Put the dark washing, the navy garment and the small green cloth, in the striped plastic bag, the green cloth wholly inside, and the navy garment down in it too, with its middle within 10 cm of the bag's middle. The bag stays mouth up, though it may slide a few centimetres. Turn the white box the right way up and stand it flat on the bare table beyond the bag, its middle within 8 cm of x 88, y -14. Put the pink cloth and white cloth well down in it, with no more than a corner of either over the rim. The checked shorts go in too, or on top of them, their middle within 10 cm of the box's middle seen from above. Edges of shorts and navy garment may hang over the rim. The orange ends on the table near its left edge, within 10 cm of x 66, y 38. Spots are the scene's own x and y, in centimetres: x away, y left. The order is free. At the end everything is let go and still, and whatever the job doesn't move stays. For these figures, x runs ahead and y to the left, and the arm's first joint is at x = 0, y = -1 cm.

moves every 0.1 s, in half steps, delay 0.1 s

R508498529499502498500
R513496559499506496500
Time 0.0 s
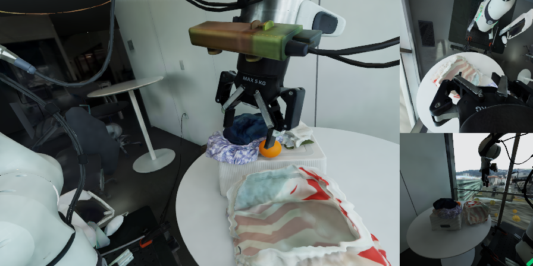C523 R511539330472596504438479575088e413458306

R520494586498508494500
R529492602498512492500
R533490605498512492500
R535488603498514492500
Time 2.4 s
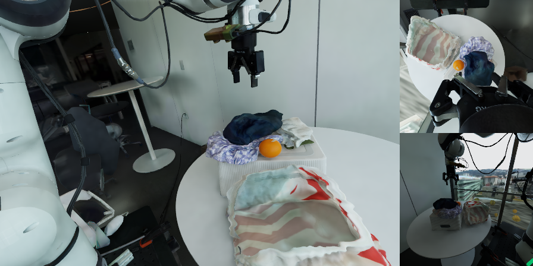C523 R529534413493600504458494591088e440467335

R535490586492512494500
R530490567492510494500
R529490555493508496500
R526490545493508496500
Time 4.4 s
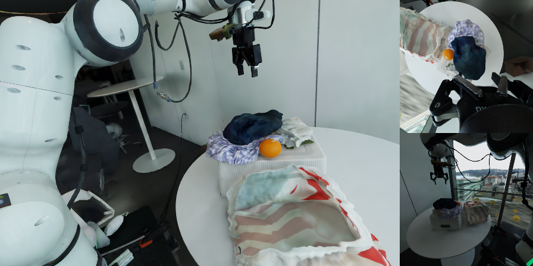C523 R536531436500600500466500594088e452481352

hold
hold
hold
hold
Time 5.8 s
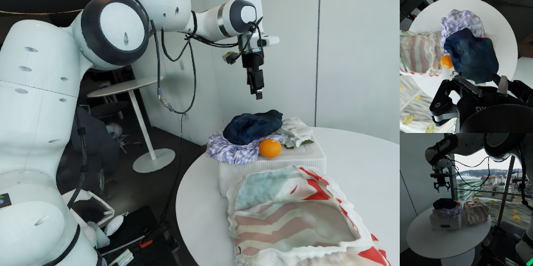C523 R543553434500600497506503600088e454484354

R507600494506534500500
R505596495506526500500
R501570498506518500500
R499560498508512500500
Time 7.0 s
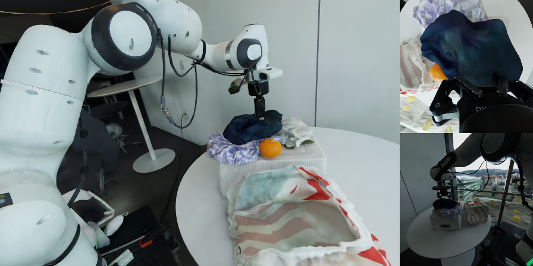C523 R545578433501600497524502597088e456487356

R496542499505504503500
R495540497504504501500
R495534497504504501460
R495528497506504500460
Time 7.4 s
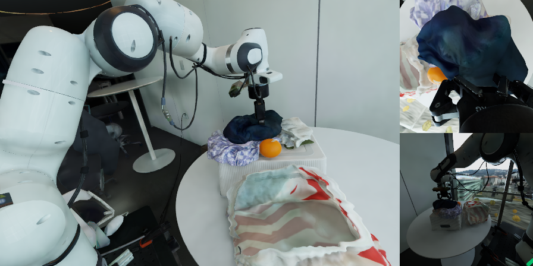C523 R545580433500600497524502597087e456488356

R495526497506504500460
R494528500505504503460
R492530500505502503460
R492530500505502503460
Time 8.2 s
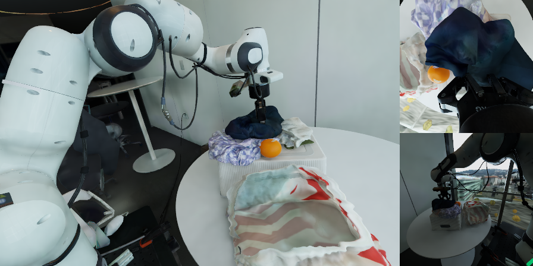C523 R546580433501600498525502597045e456487356

R490532501505502503460
R490530501505502503490
R490530501505502503490
R490530501505502503490
R490530501505502503490
R490530501505502503490
R490530501505502503490
R490530501505502503490
R490530501505502503490
R490530501505502503490
R490530501505502503490
R490530501505502503490
R490530501505502503490
R490484501505502503490
R490440501505502503490
R490396501505502503490
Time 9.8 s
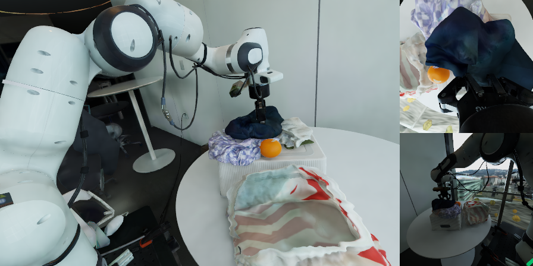C523 R546580433501600498525502597045e456487356

R489360497505502503490
R486346477505504503490
R485346456505504503490
R482382432505510503490
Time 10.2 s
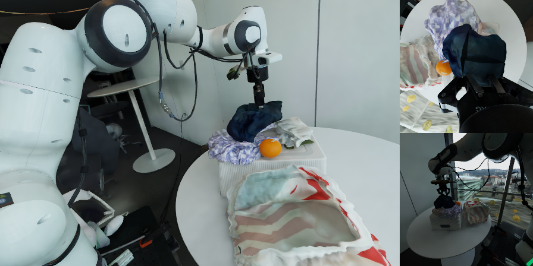C523 R546562432501600498525502597045e454484354

R480418416505514503490
R478446407505518505490
R471474398503520505490
R466488391503520505490
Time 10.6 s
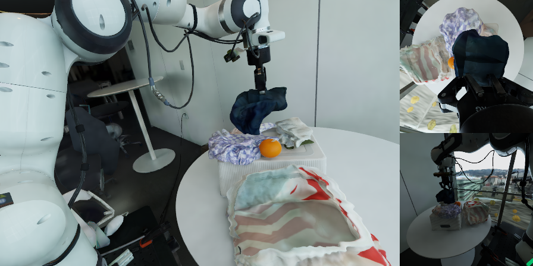C523 R546549423502600498531501595045e450478348

R463494388505520505490
R465496387507520502490
R466496387508518500490
R467498389508518500490
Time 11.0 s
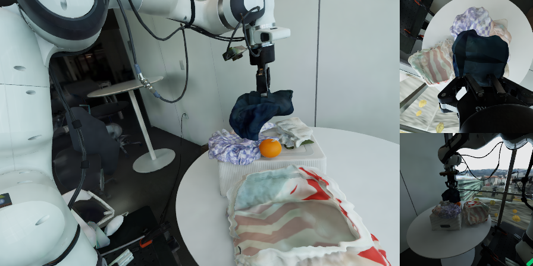C523 R544548408499600496539504592045e445471341

R467498389508518498490
R469500388508518498490
R469500388507518496490
R469500388507518496490
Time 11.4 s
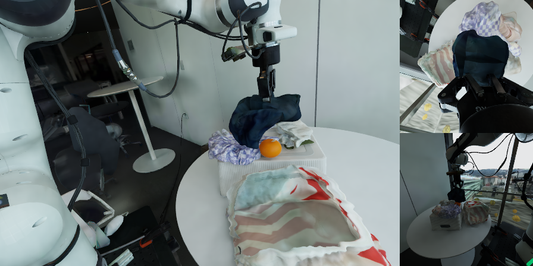C523 R542547393498600497547504588045e440466333

R469500388507518496490
R467500391507518496490
R468500393507518496490
R468502393507518496490
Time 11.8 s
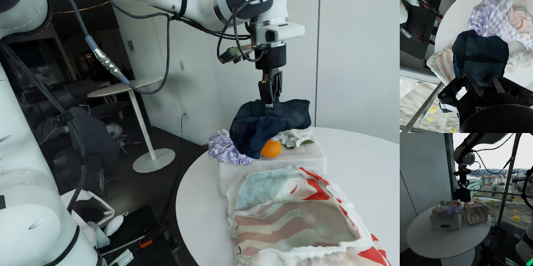C523 R540547378498600497555504584045e434463325

R470502394507518496490
R470502394507518494490
R470502394507518494490
R469502396507518494490
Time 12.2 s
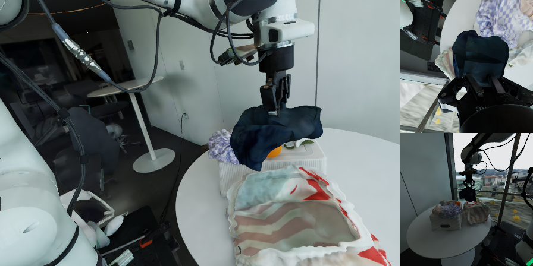C523 R538547363498600497562504579044e429460319

R469512398507520496490
R470522400507520494490
R471528404507520494490
R473550420507516494490
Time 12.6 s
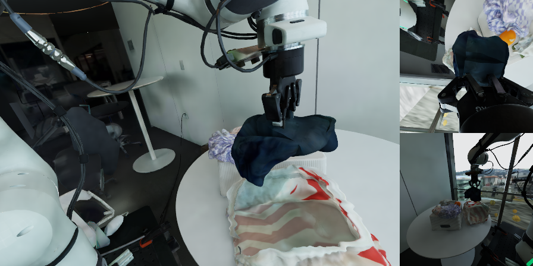C523 R536548348498600497569504572044e424459313

R475568434507512494490
R476582446505508497490
R478592464505504497490
R482598478505502497490
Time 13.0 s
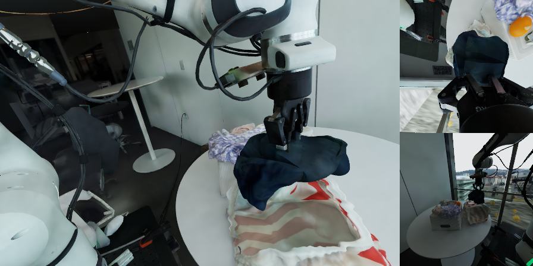C523 R534557338498600498573503568044e423459311

R489602488505500495490
R492606492505498495490
R494608493505498497490
R494608493505500497490
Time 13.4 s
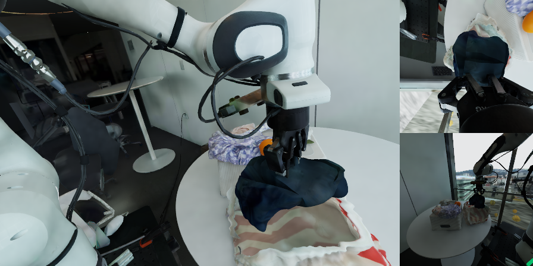C523 R533571336499600497574503567044e425459312

R494606493508500498490
R495606495510500497490
R495604495510500497490
R495604495508500498490
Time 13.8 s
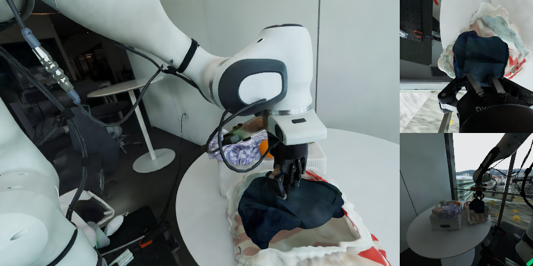C523 R533586336499600497574503567044e432461317

R494604493508500498490
R494598493508500498490
R494574493507500496490
R495562495507500496490
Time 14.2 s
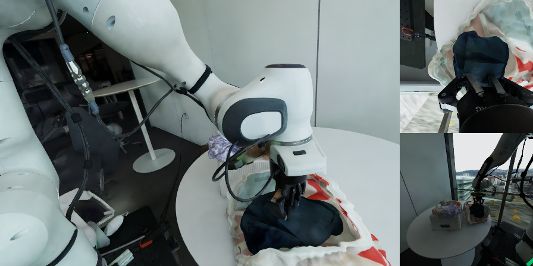C523 R533600336498600497574503568044e440464322

R495550495507500496490
R493544496507500496490
R492538494507500496490
R494534491507500496490
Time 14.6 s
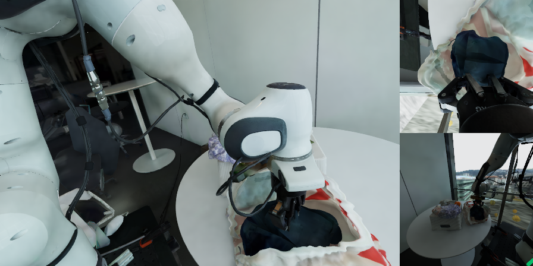C523 R533608337498600497573503568044e445467325

R494528491507502496490
R493524489507502496490
R493522489505502497490
R493522489505500497490
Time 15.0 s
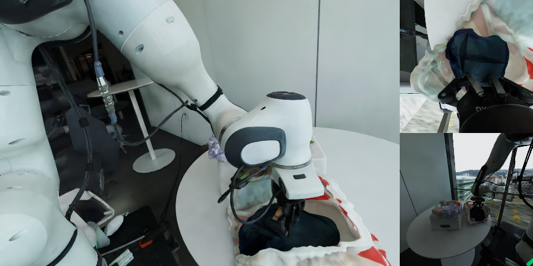C523 R534612337498600498573503568044e448468327

R492522492505500497490
R494516491505500497540
R493510489505502497540
R493506489505502497540
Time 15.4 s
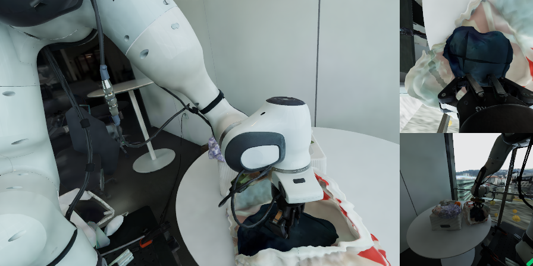C523 R533615337498600497573503568047e449469328

R493504489507502496537
R493504489508502498527
R491504490506502498518
R491504488503502497508
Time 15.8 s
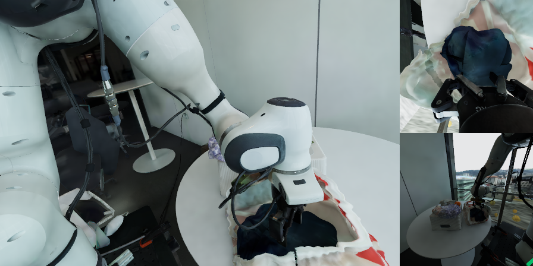C523 R534615337499600499573502568083e449469328

R492502492
R491500498
R494496502
R497494503
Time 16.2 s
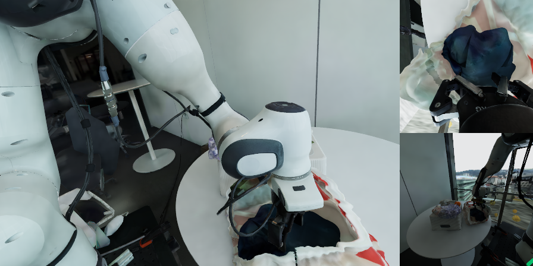C523 R533616335500600499574501567088e450469328

R499492502
R499492502
R498494501
hold
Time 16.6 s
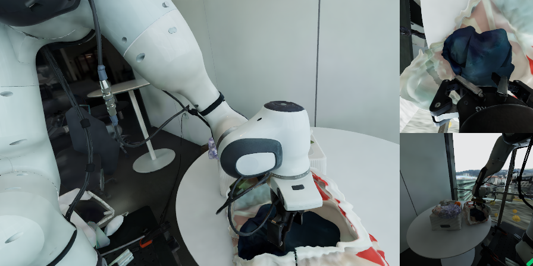C523 R533615336500600500574500568088e449469327

hold
hold
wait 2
R500456500
R500412500
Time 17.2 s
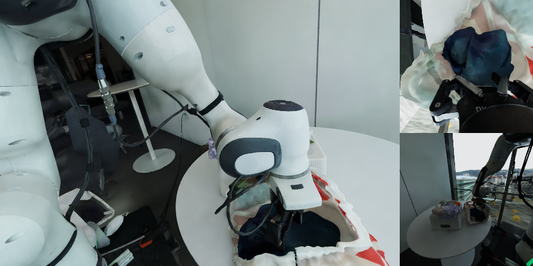C523 R533615336501600500574500567088e448468326

R499370498
R498344499
R494334502
R493336504
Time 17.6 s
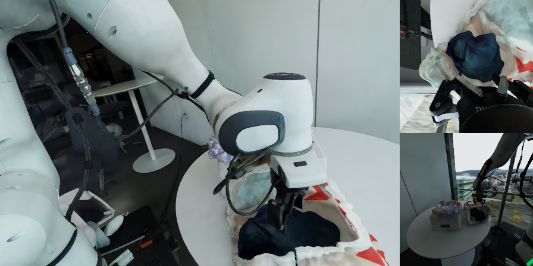C523 R534599336501600501573499569088e439464321

R497348521497502503500
R502358539
R509392560494498502500
R515422575492496502500
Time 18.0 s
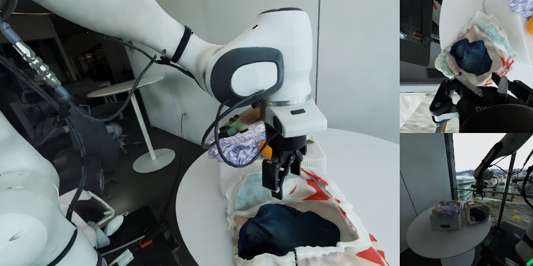C523 R533576339501600503572497569088e427460313

R519448580492494502500
R522468583490494503500
R526480586490494503500
R529488589491494504500
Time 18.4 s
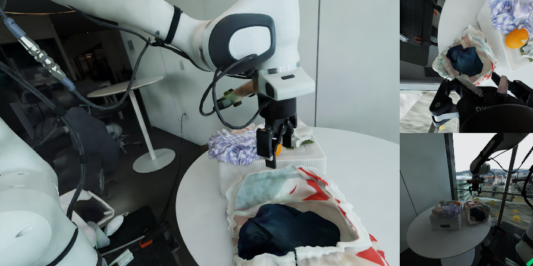C523 R534566352502600504568496573088e425459314

R533492595493494504500
R534492599493496504500
R534492601495496503500
R533492603495496505500
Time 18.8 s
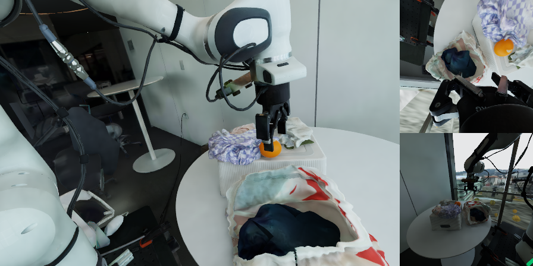C523 R536563365502600502563497577088e429460318

R533492605495496505500
R533492605495496505500
R532492601495496503500
R530494593495498503500
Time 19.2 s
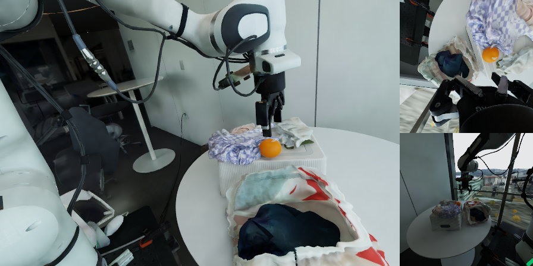C523 R539560378502600502559497581088e434462324

R527498582495500503500
R524500568495500505500
R521502559495502505500
R518504545497502505500
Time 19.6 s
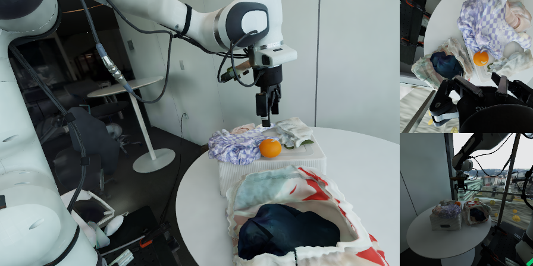C523 R542559389501600502556498583088e438464330

R514504540
R511504536
R509504535
R509504535497502503500
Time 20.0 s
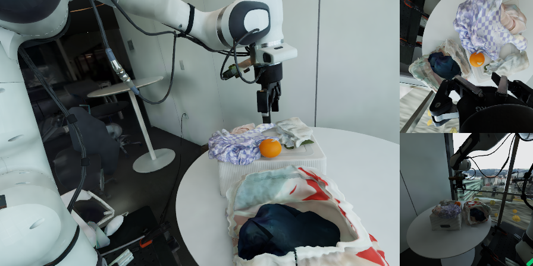C523 R543558393501600502555498583088e440466332

R509506535
R509506535495502503500
R508508529495504503500
R508508525495504503500
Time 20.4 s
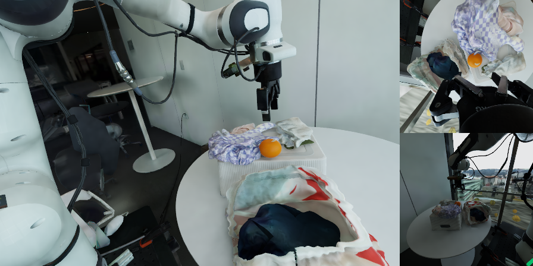C523 R543557395501600502554498584088e441466333

R507508519497506503500
R506508515497506503500
R504508514497506503500
R504508514497506503500
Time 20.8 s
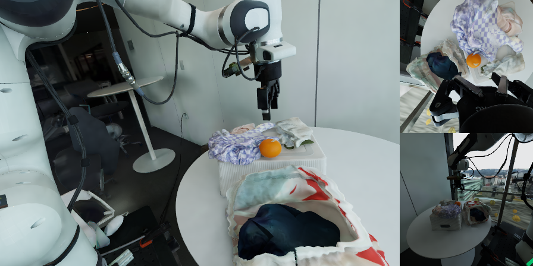C523 R544557396501600501554498584088e441467334

R504508514
R505508511
R503504505
hold
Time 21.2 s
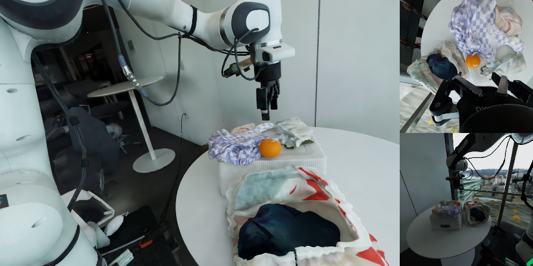C523 R544558398500600500556500583088e443468336

R501498496
R499496496
R497498497
R498498499
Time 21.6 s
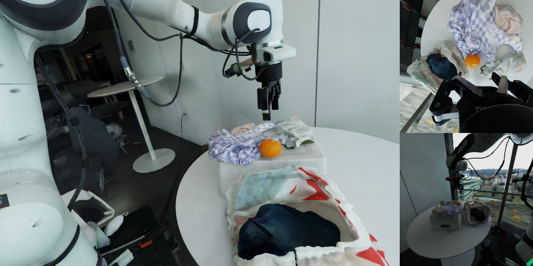C523 R545559398500600500556500583088e443469336

R496498499
R496498499
R496498499
R498500499
R497498497
R497500497
R497500497
R497500497
R497500497
R497500497
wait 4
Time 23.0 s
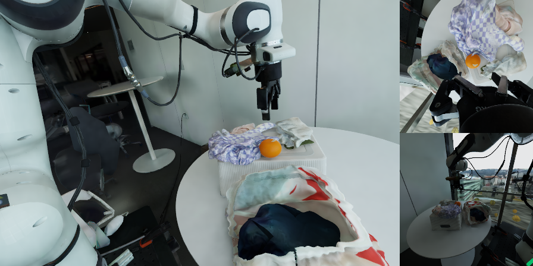C523 R544558398500600500556500583088e443468336

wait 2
R498530507
R495560512
R494584516
R499602521
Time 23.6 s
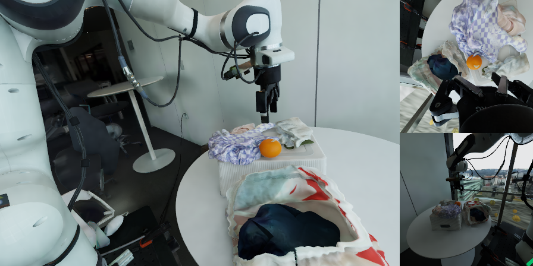C523 R543562398499600500556501583088e443468336

R503606520
R507600519
R508578516
R510564516
